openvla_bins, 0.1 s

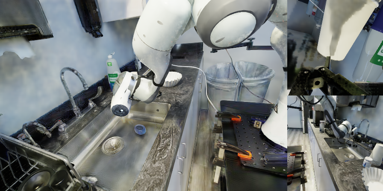R -107 -102 853, -3 -47 88, -88 43 20, 87. Camera 430, -14 -87 -47

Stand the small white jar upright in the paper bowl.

133 126 128 107 125 112 254
